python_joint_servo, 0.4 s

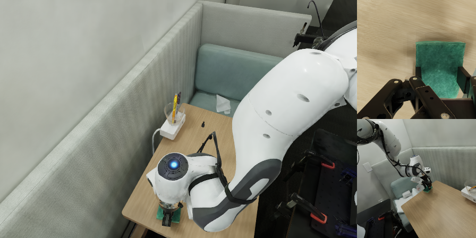R joints 24 57 5 -102 -16 161 14, 528 306 40, 1 0 -100, -43 90 -1, 51. Camera 410 490 796, 33 -57 -75, -83 -55 5
arm.servo_j([0.414, 0.995, 0.080, -1.777, -0.282, 2.806, 0.244])
arm.gripper.move(0.051)

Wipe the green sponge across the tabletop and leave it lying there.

arm.servo_j([0.418, 1.010, 0.077, -1.794, -0.257, 2.828, 0.301])
arm.gripper.move(0.011)
